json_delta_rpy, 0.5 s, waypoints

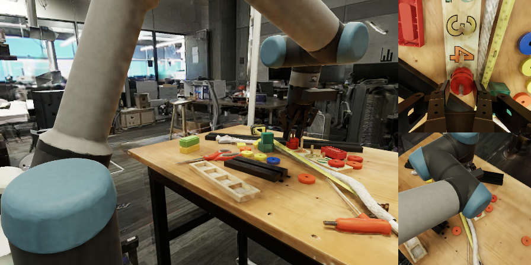R 647 62 57, 6 16 -99, -93 37 0, 36. Camera -40 -308 244, 62 75 -23, 77 -64 -3

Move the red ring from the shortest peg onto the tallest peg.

{"arm": {"position": {"x": -0.3, "y": -1.5, "z": 35.1}, "rotation": {"roll": 0.0, "pitch": 0.1, "yaw": 0.0}, "grip": 0.53}}
